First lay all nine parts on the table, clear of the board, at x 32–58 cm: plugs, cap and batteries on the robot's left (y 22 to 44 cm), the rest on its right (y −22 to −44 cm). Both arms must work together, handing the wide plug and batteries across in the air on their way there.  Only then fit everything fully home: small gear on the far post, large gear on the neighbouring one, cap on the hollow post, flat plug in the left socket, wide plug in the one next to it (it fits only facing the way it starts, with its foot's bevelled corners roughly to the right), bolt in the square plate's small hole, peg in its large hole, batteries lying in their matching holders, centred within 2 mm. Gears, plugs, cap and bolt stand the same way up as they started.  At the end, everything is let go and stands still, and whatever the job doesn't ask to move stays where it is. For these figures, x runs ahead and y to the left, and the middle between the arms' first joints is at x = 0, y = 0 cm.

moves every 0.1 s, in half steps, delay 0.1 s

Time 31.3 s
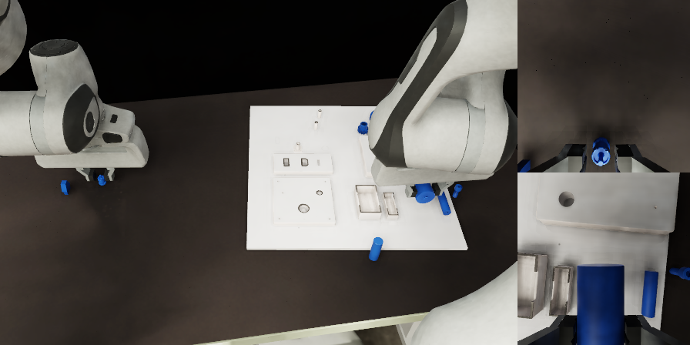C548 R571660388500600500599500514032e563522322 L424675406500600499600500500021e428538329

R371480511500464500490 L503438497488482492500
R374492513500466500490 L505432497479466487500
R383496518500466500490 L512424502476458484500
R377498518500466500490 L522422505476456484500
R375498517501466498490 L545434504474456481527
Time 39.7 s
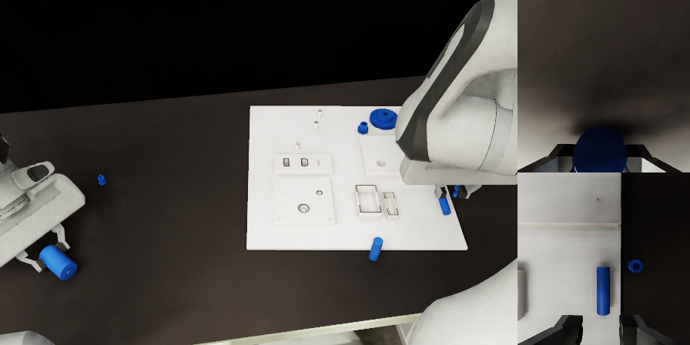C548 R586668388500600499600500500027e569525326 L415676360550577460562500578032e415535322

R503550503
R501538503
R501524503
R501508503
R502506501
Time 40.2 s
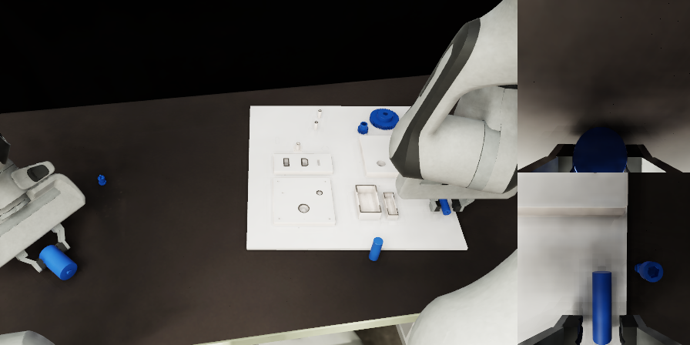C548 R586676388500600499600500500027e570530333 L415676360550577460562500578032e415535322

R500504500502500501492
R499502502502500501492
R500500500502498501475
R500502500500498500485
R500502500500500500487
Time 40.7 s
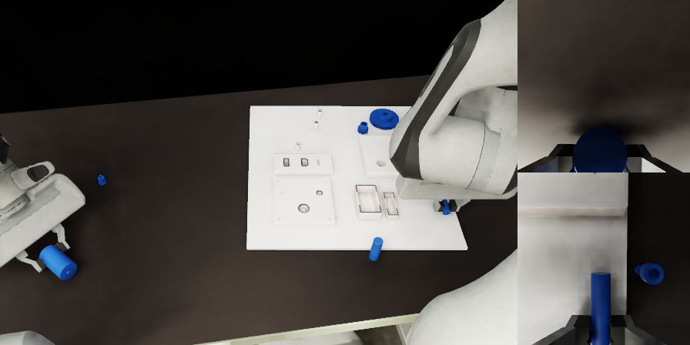C548 R586676388500600500600500501013e570529332 L415676360550577460562500578032e415535322

R500500500500500500487
R500500500500500500487
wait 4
R500488500 L499502502500500500514
R500476500 L499502502500500500509
R494442500500494500490 L500500500500500500507
R485418500500488500490 L501496498
R441422502500478500490 L497488501
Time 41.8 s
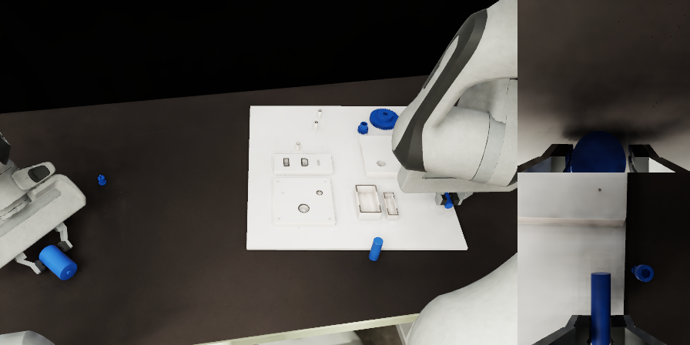C548 R585667389500600501600500505013e568526327 L414677361550577460562500578038e415535322

R402442505498470499490 L495482503
R373478510498468499490 L492466504
R374490513500468500490 L490452505
R383498513500468500490 L497420510499496502500
R380498514500468500490 L507398513500492500500
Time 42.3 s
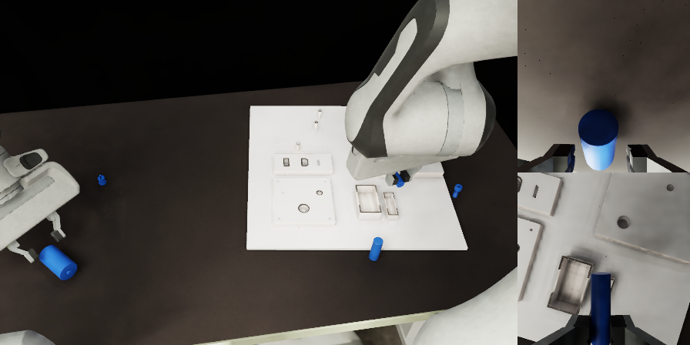C548 R555659391500600500594500535013e560520319 L413667363550577461561500579038e417531318

R376500515500470500490 L534402538498492499500
R376498515500470500490 L555422564498492499500
R378498514501468498490 L575466589498492499492
R378498516501468498490 L577488594498492499492
R378500516500468500490 L573498594498490499494
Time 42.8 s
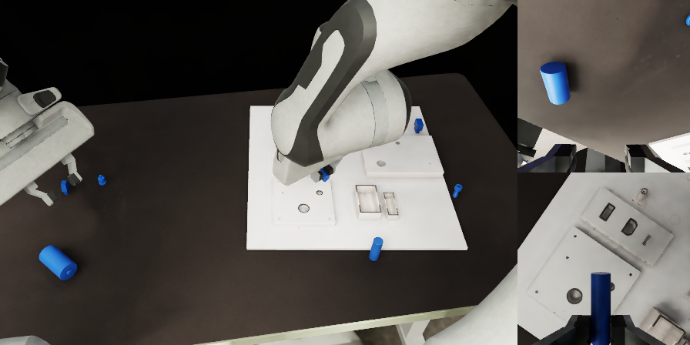C548 R522659394500600501579500562013e551523323 L427650379553577465555499583023e423526314

R378500516498470499490 L574496597498490499507
R378498516498468499490 L577494596498492499500
R377496518501468498490 L577498594498492499500
R386498516500472500490 L579508575498492499500
R396500515501474498490 L581514555498492499500
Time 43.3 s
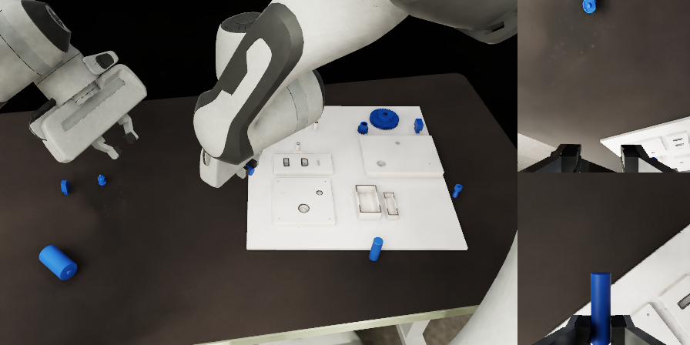C548 R490659397499600501558500582013e541529328 L448649403557576469548500588028e426534324

R420500513499478497490 L568520524500494500500
R434498510501482498490 L554522507500496500500
R460498506500488500490 L532518493
R475498507500494500490 L521512492
R492498504 L509504497
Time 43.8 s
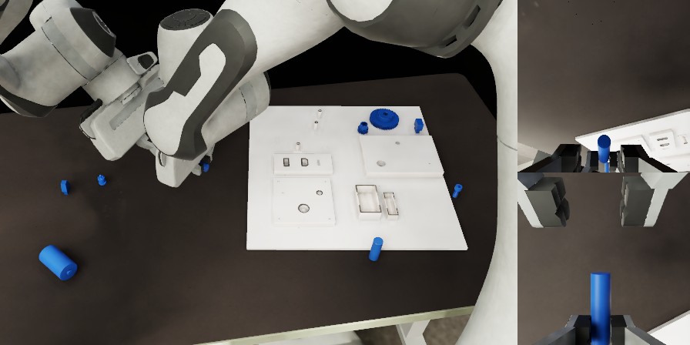C548 R475660399500600500545500589013e535534332 L460654405558576470546500589028e430537328

R497496503
hold
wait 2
L510508495
L519514491499498502500
L532522485
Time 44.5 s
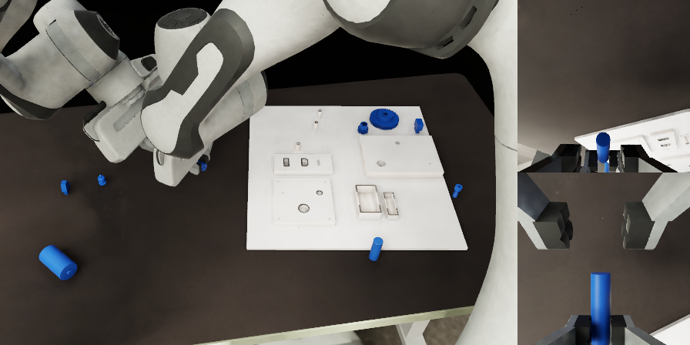C548 R474659399500600500545500589013e535534332 L462655404557576470545501589028e431537329

L536524484
L527518488
L517512493
L507504498
L505502497
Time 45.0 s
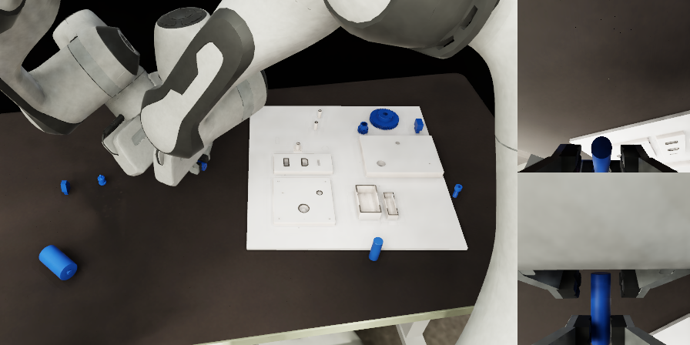C548 R474659399500600500545500589013e535534332 L468659402557577471545501589028e433538329

L503502499500500500490
L503500499500500500490
L502500501502500501477
L502500501500500500485
L500500500500500500487
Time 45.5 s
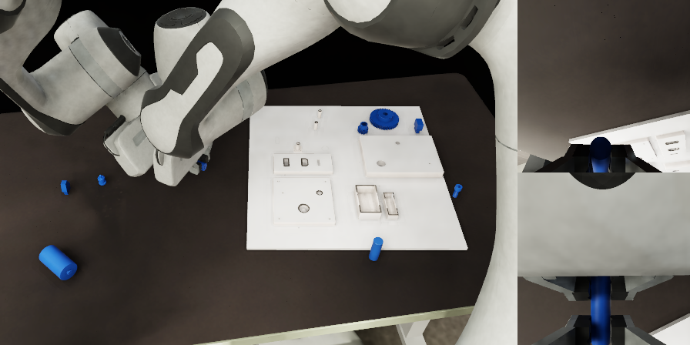C548 R474659399500600500545500589013e535534332 L469659402557577471545500589013e433538329

L500500500500500500487
L500500500500500500487
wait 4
R500500500500500500514
R500500500500500500509
R500500500500500500509 L500498500
hold
R498492499 L491498503
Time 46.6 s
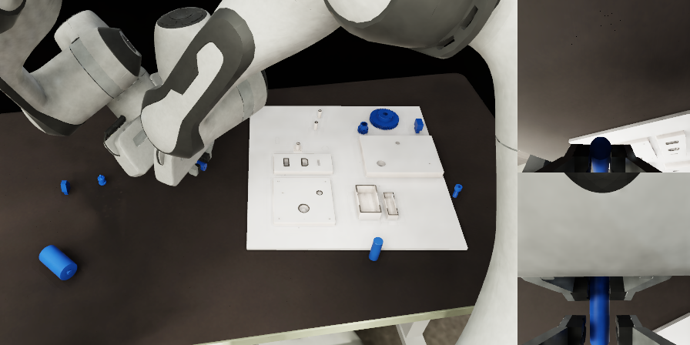C548 R474659399500600500545500589022e536533331 L468659402557577471545500590013e432538329

R498484499 L482498509
R502468501 L467498506
R506458500 L460498502500504500490
R548474513500512500500 L439498487500506500490
R588496528498524499500 L424496480500508500490
R620512540499530502500 L414496473500508500490
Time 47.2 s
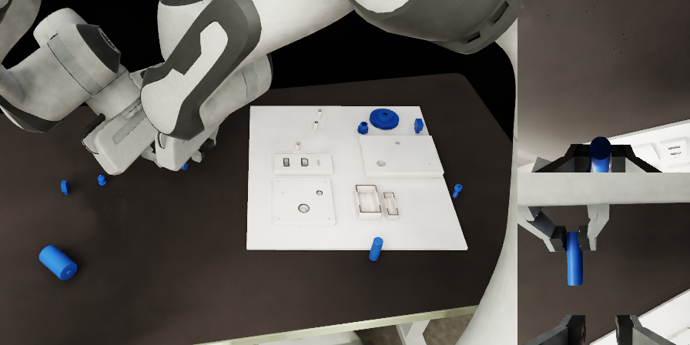C548 R483653402501600500553499585022e539530329 L456658400556577469547500588013e429537328

R614508543499530502500 L414498473500508500490
R610502537500528500500 L418500474500508500490
R610504537500530500500 L417500476500508500490
R614508538500530500506 L416500475500508500490
R614508538500530500506 L417500476500508500490
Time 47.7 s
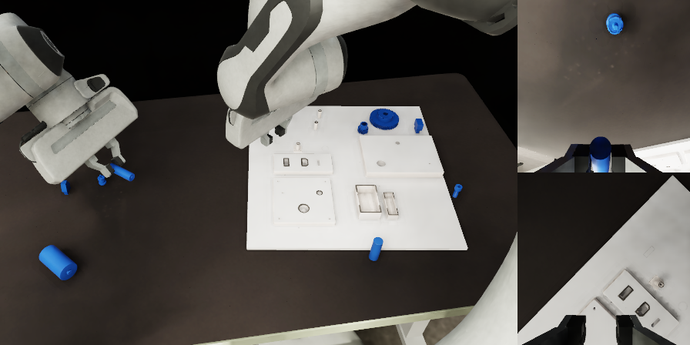C548 R514655414500600500575500566023e548529331 L433658394555577466553500585013e422536326

R609506539500530500505 L417498476500508500490
R608506543500530500500 L416498475500508500490
R610508543499530502500 L416502475500508500490
R612510544499530502500 L417508478500508500490
R613508542500530500500 L424526480500508500490
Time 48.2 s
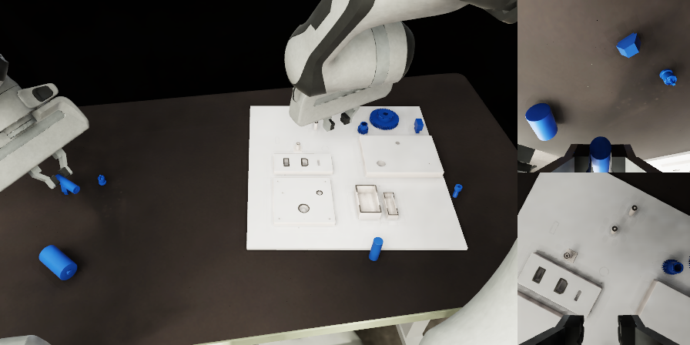C548 R541656424500600501590500544025e556530334 L414658388553577463558500582013e416537325

R610508543498530499500 L430542482500508500490
R608508543498530499500 L452562487500506500490
R609508545497530501500 L470570495500506500490
R601512540500528500500 L491562501
R591514537499524502500 L497548503
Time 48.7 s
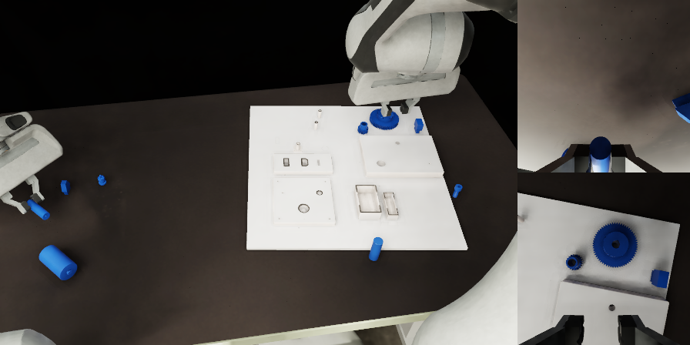C548 R574658435500600500599500514025e564537341 L401673384551576460562500579013e410545329

R565520527500520500500 L499528504
R552526521497516501500 L499520502
R525526512498510499500 L499512502
R508522507 L499506502
R499510502
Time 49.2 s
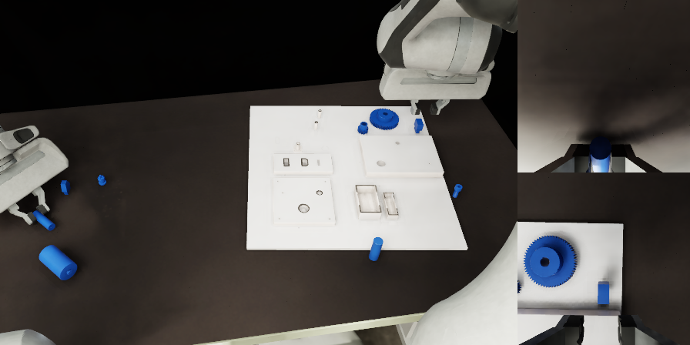C548 R585663440500600500600500501025e568543346 L401678384551576460562500578013e409549332

hold
hold
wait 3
R500514500
R502526501
R503542503
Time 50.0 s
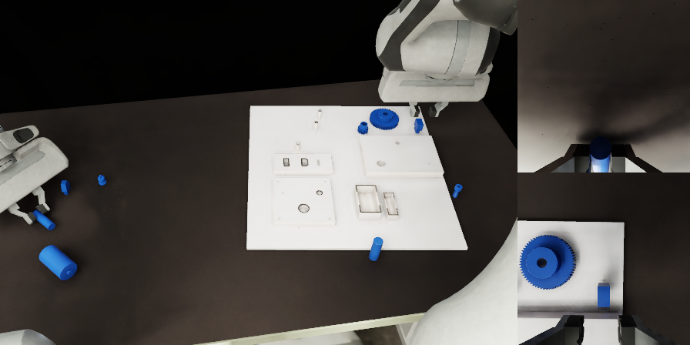C548 R585666440500600499600500501025e568545347 L401678384551576460562500578013e409549332

R503546505
R501536504
R499522504
R499508502
R499504502
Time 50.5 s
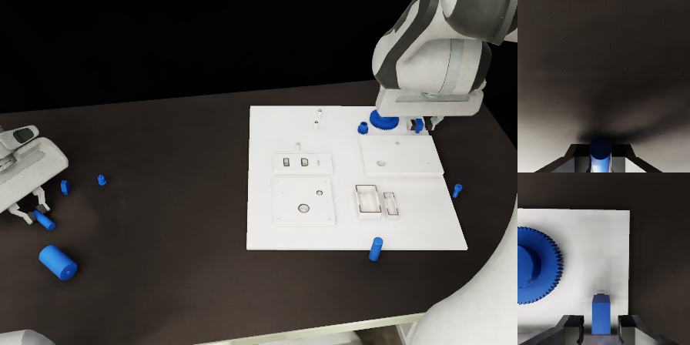C548 R586674440501600500600499501025e569549350 L401678384551576460562500578013e409549332

R500504500501500503492
R499502502501500503492
R500500500500500500477
R500500500500500500487
R498500499500500500489
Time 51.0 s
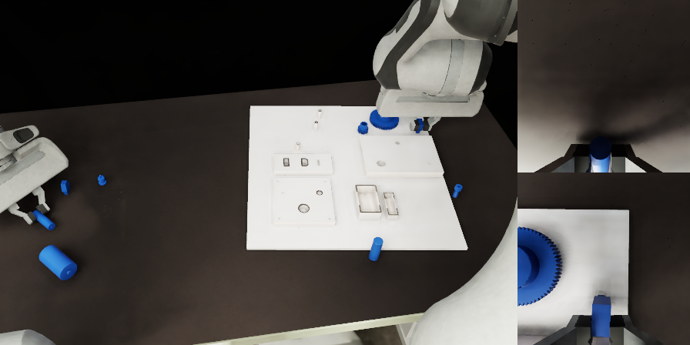C548 R586674440500600500600500501012e569549350 L401678384551576460562500578013e409549332

R500500500500500500489
R500500500500500500489
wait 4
R500488500 L500500500500500500514
R500476500 L500500500500500500509
R497446497500496500490 L500500500500500500509
R492426493500490500490
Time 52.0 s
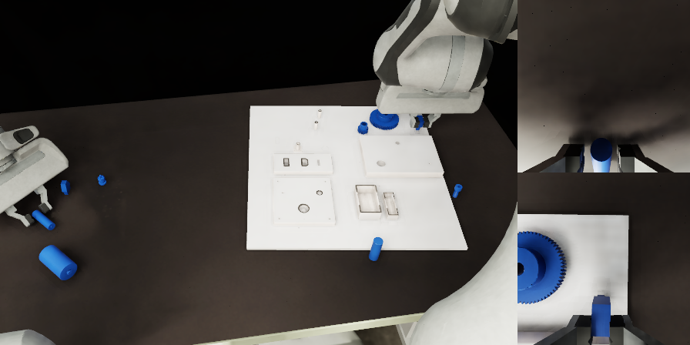C548 R586669441500600500600500502012e568546348 L401678384551576460562500578024e409549332

R450428478500480500490 L499490504
R412444466498474499490 L497482503
R382476454498470499490 L492464506
R386492456501470498490 L489452507
R394502456502472501490 L496426505498496499500
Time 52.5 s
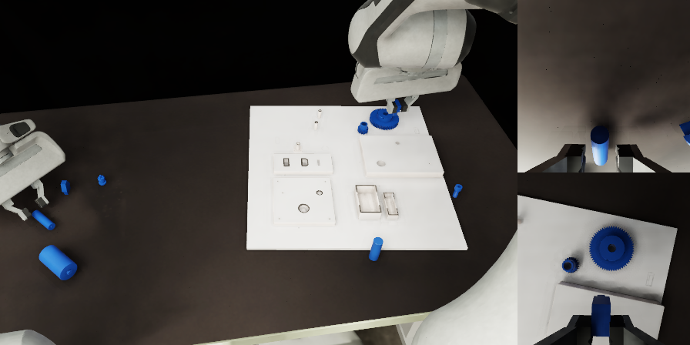C548 R564657433500600499597500526012e562535340 L399672386551576460562499578022e410546330

R392500457502472501490 L506408502498494499500
R387496458500470500490 L531406510499492497500
R387496458501470498490 L551416518499492497500
R390500457501470498490 L578450531498494499506
R390500457500470500490 L589470537498494499506
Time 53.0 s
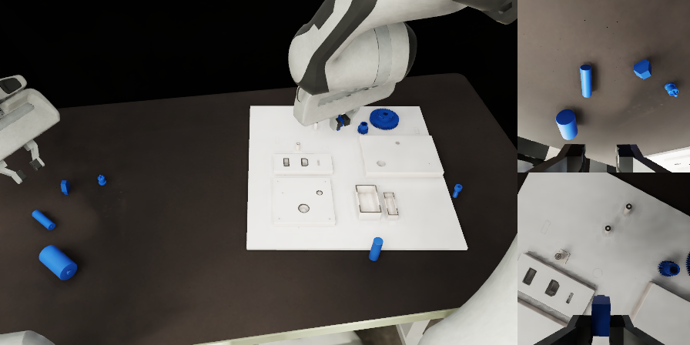C548 R534657422501600500586500552012e554531335 L408651390554575463557499582023e415537324

R389498459500472500490 L594488540498492499505
R389496461500472500490 L590494541498490499500
R389498459500470500490 L589496543498492499500
R390498457500470500490 L594496542499492497500
R391500459500472500490 L594500540499492497500
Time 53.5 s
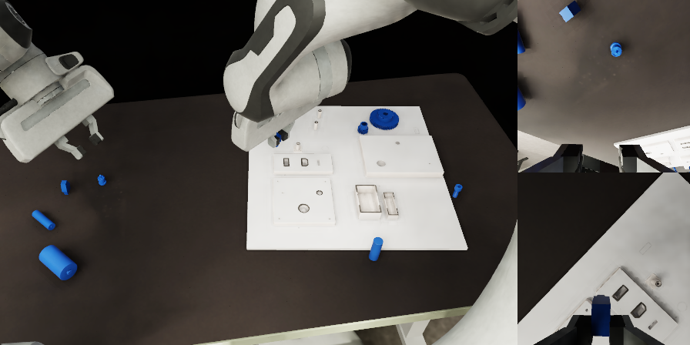C548 R504657411500600500568500573012e545531332 L433649401557574465552500586026e422536326

R391500461501472498490 L594500536499492497500
R398502465500474500490 L591508525498492499500
R409500469500476500490 L588512515500492500500
R431500478500482500490 L571518500
R445500482501484498490 L556518490500496500500
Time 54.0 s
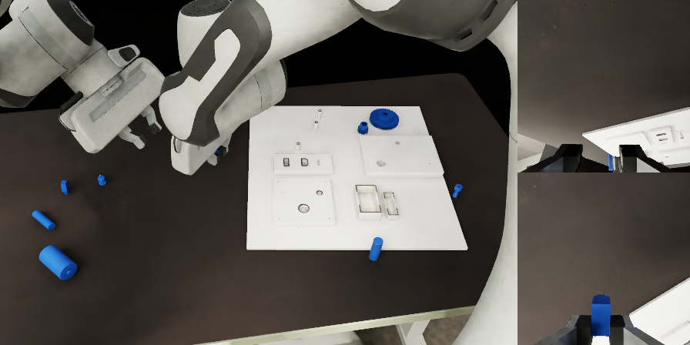C548 R479657401500600500549500587012e538532331 L457651407560573468547500588026e428538329

R464502489500490500490 L533514489
R477502493500494500490 L519510491500496500500
R494500500 L508502496
L501500498
hold
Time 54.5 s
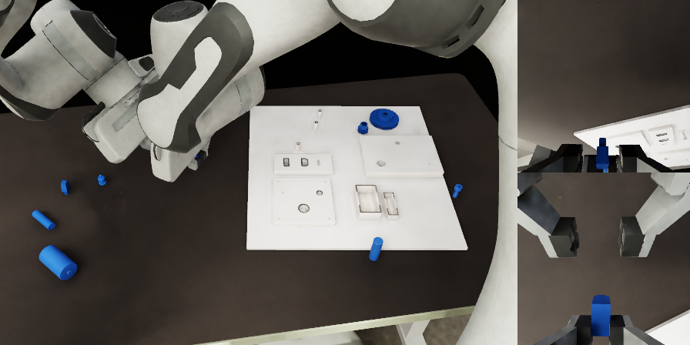C548 R474657399500600500545500589012e535533331 L461654405561573470545500589026e430538329

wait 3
L513504493
L523508488
L535516484
L539518483
L530514486
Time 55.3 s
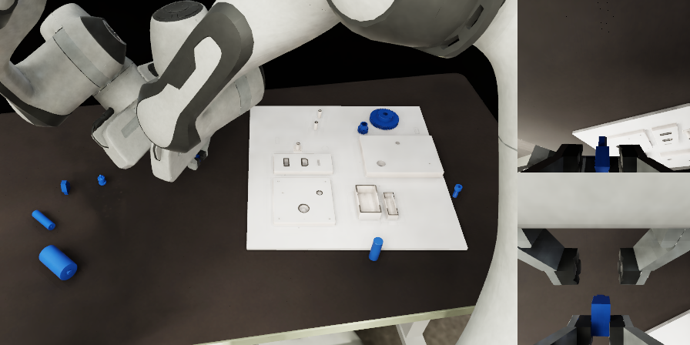C548 R474657399500600500545500589012e535533331 L467656402561573469545500589026e431538329

L519510491
L505504497
L503504499
L503502499502500501491
L503500499502500501491
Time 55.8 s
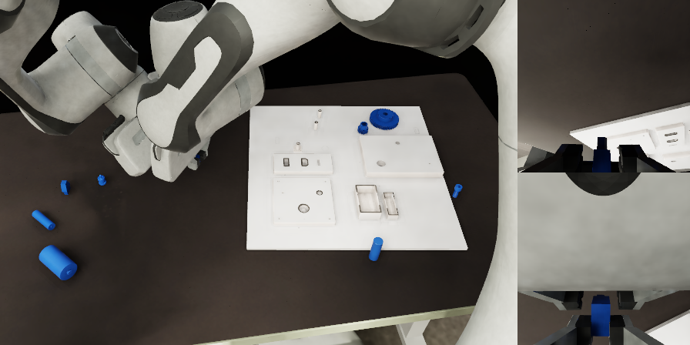C548 R474657399500600500545500589012e535533331 L470658401561574470545500589022e433538329

L502500501500500500478
L503498499498500499487
L502500501500500500488
L502500501500500500489
L500500500500500500489
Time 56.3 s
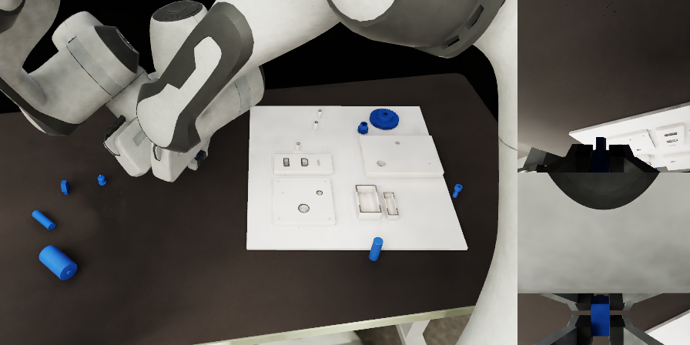C548 R474657399500600500545500589012e535533331 L470657401561574470545500589012e433538329

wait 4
R500500500500500500514
R500500500500500500509 L501500498
R500500500500500500509 L501498498
hold
R501492498 L489498507
R500484500 L482500509
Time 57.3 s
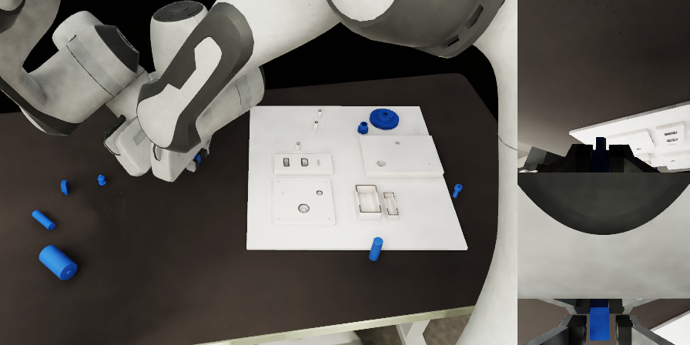C548 R474657400500600500545500589021e536533331 L470657401561574470545500589012e432537329

R504466501498502499500 L472502504
R506456500 L464502495500504500490
R546474521500520500500 L447502475500508500490
R584498539500540500500 L434498462500510500490
R615518555500548500500 L425498453498510499490
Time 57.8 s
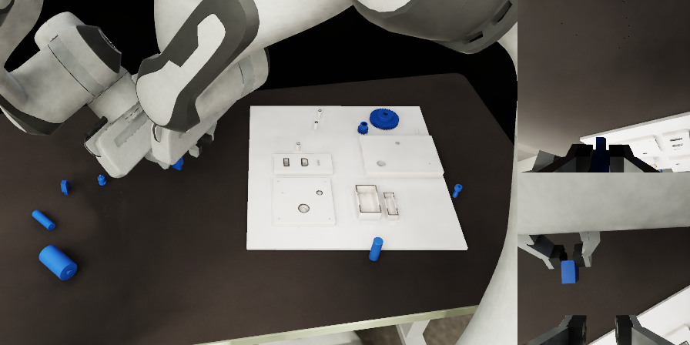C548 R482651404501600500559500581021e539530329 L458658397559574468548500588012e430537328

R608514555500548500500 L427498454500510500490
R601508553500548500509 L428502454500510500490
R603510552500548500509 L428500454500510500490
R608510557502550501507 L427502454498510499490
R606512557502550501500 L428506456500510500490
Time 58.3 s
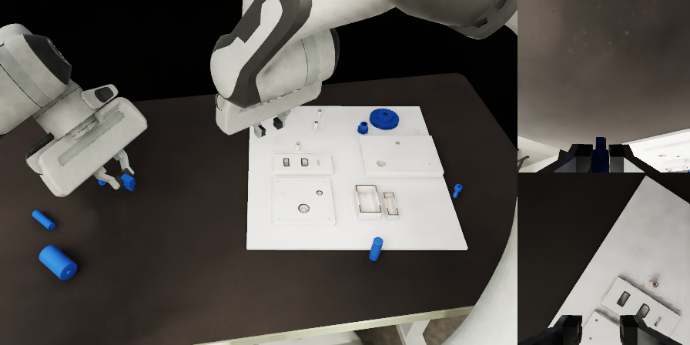C548 R512654419501600500589500545028e546531333 L439658386557573462555500583012e424534324

R602512555500548500500 L434524458500510500490
R604512556500548500500 L439540460500510500490
R606510557500550500500 L460558475500510500490
R604510556499550502500 L477568486500508500490
R593512550499544502500 L494558498
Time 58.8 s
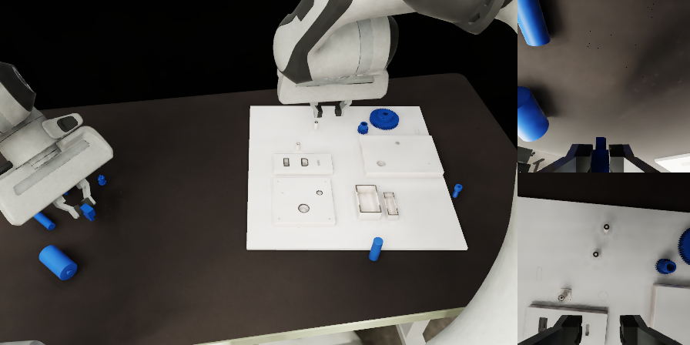C548 R540657434500600500600500499028e552536340 L426669377554573458562500579012e420537325

R585516548500540500500 L497546501
R562524535498532499500 L499528504
R544528527498526499500 L499520502
R522524515500516500500 L501512503
R510518507500510500500 L501506503
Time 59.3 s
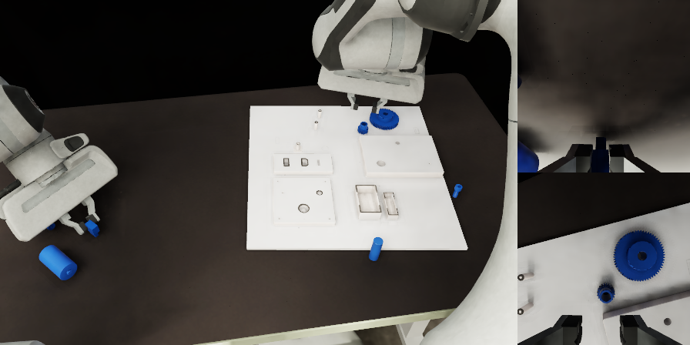C548 R556663442500600500596500472028e556543346 L426676377553573457562501578012e418542330

R499508502
hold
hold
hold
hold
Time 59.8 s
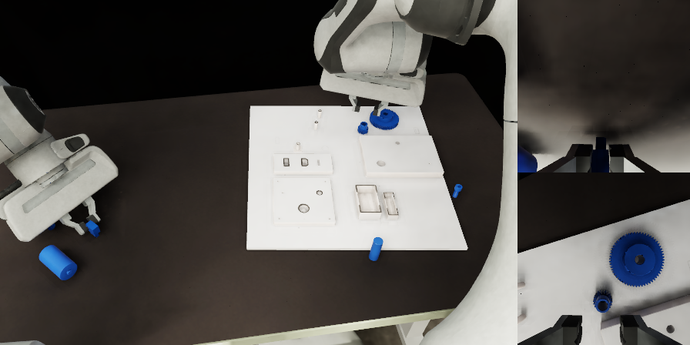C548 R556664443500600500595500470028e556545347 L426676377553573457562500578012e418542330

R500512500
R502524501
R502542501
R501548503
R501536503
R499520504
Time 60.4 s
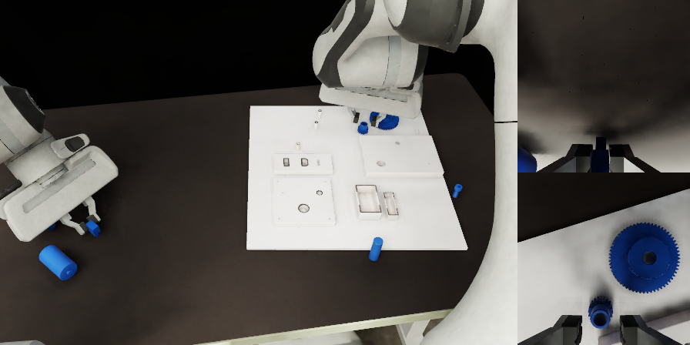C548 R557673442500600499595499470028e555548350 L426676377553573457562500578012e418542330

R499506504
R499504502
R500504500502500501491
R499500502502500501491
R498500499500500500476
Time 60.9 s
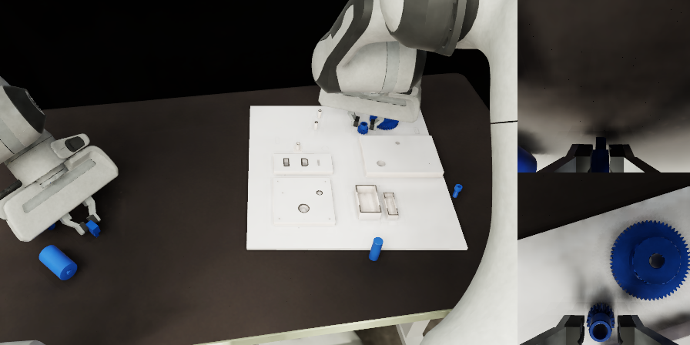C548 R557674443500600500595500470015e555550351 L426676377553573457562500578012e418542330

R499500497500500500484
R498500499500500500486
R500500500500500500486
R500500500500500500486
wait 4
R500488500 L499500502500500500514
R500476500 L499500502500500500509
R505442491 L500500500500500500509
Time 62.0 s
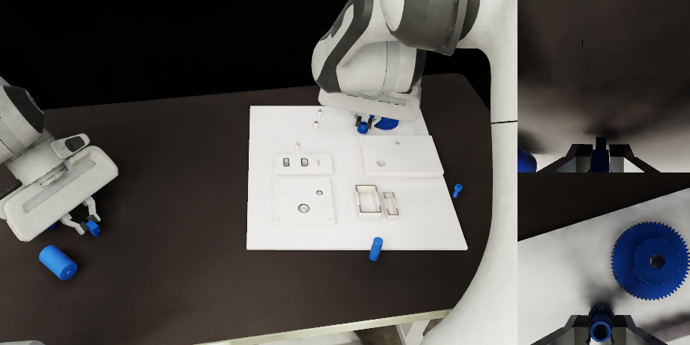C548 R556672443500600500595500470014e556547349 L426677377553573458562500578022e418542330

R510420482
R537428443 L497488501
R560454410 L495480503
R576488388 L490466505502504501500
R570496390 L487458507503506503500
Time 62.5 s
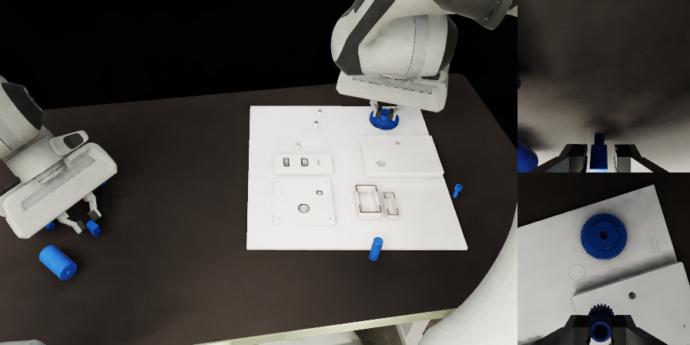C548 R567659427500600500595500470014e559534337 L425674378553573458563499578020e419540328

R565498393 L486454512516520509500
R567498393 L485458514527534515500
R572498393 L482470524532540519500
R569498394 L476480530533540517500
R566508397 L463494537533540517506
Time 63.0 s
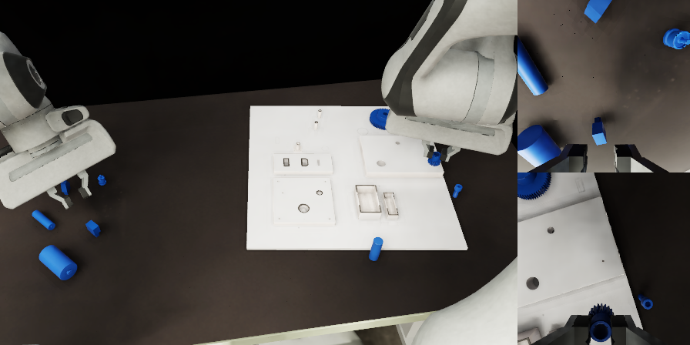C548 R585659399500600499595499470014e566524326 L421664385533588465583491555020e423533323

R563520400 L463498537533542517506
R545546430 L469500538532542519505
R528562458 L470502541533540517500
R509564492 L470504537531536516500
R504556501 L469504532529534515500
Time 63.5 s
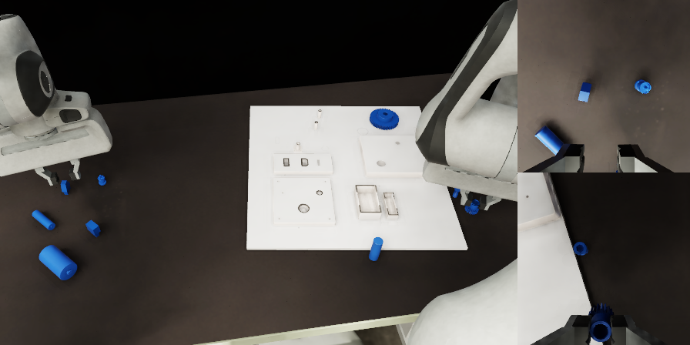C548 R595670382500600500595499470014e571524325 L412664396510598485598493518024e425531321

R502532507 L478506524523528514500
R503520505 L483508520518522510500
R503510503 L490508512511514506500
R504508501 L492508506507508504500
R501504503 L497504501
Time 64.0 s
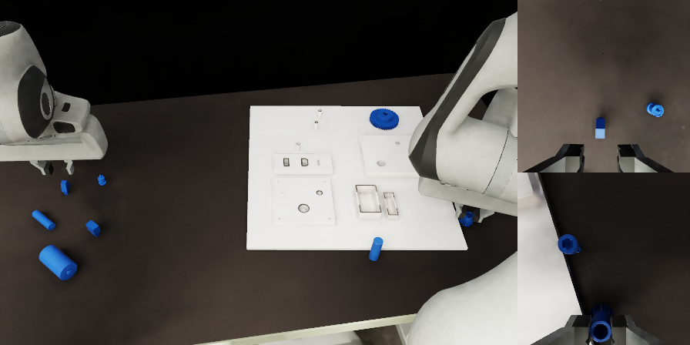C548 R595676382500600500595500470014e573528331 L409666401501600499600499500024e425532322

hold
hold
hold
hold
hold
hold
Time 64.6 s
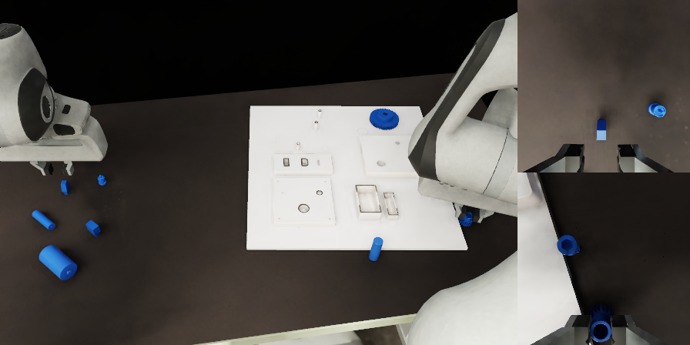C548 R595676383500600500595500470014e573529331 L408666401500600500600500500024e425532322

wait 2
R502500501500500500514
R500500500500500500509
R500500500500500500509
R501498498
R501492498
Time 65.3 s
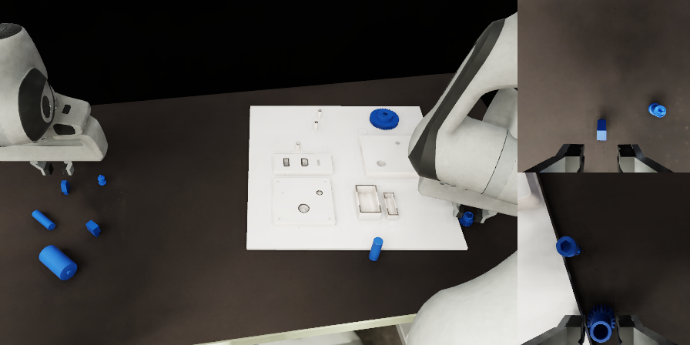C548 R595676383500600500595500470023e573528330 L408666401500600500600500500024e425532322

R501484498
R498464499
R498450499
R490430520500494500500
R482422543500490500500
R468442580498490499500
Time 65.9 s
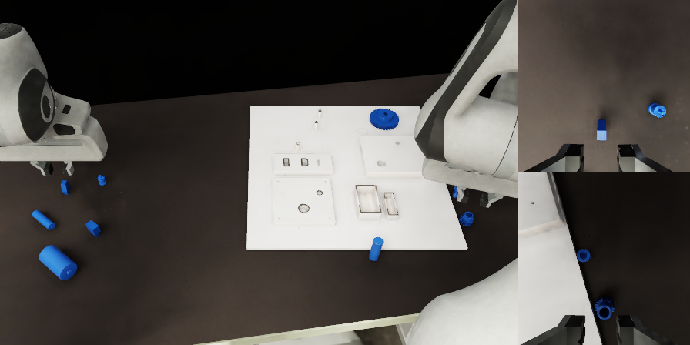C548 R593662388500600501597500474023e570524325 L408666401500600500600500500024e425532322

R461472603498488499500
R457500616498488499500
R459506617498488499500
R462500614498488499525
R461498616500488500525
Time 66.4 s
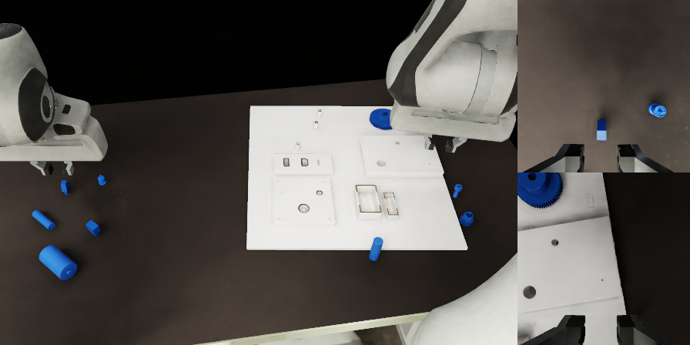C548 R582658416500600501599500486033e565529332 L408666401500600500600500500024e425532322

R457500614499488502514
R459502615498488499500
R464504606498490499500
R467508597498490499500
R475518572500492500500
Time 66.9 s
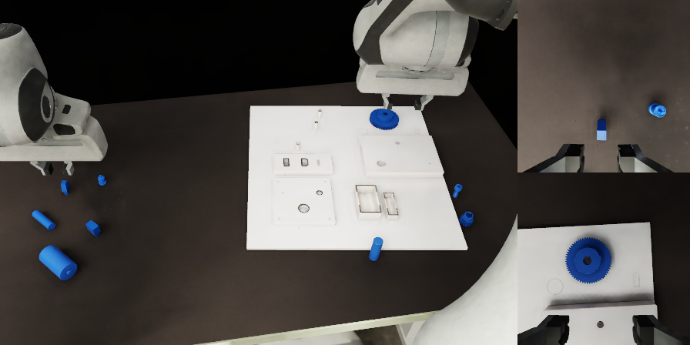C548 R571659443500600500600500496047e563541345 L408666401500600500600500500024e425532322

R484522556500494500500
R493522529
R498516514
R501506503
hold
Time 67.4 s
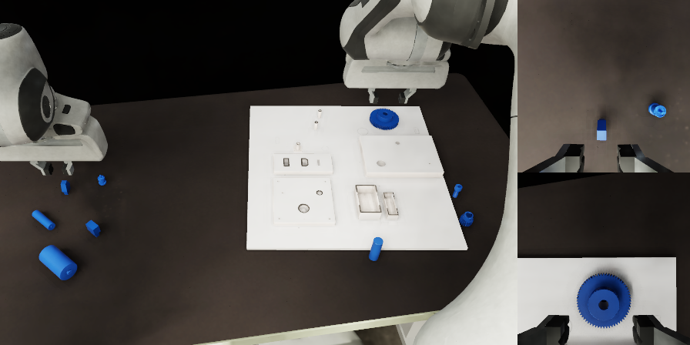C548 R569664451500600500600500499047e562550351 L408666401500600500600500500024e425532322

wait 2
R501512503
R504526501
R504542501
R501548503
R499534502
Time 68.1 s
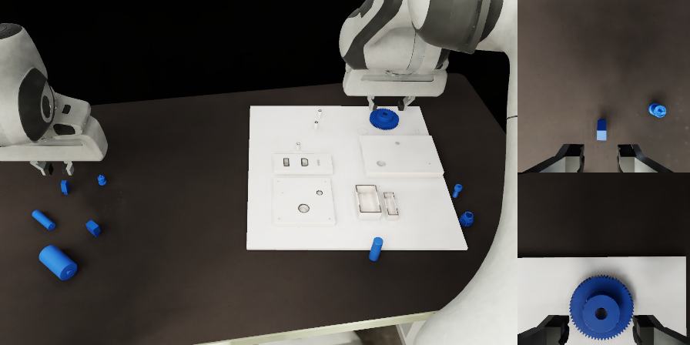C548 R570671451500600500600500499047e563553353 L408666401500600500600500500024e425532322

R499520502
R501506503
R501504503
R501504503500498500490
R500502500500498500490
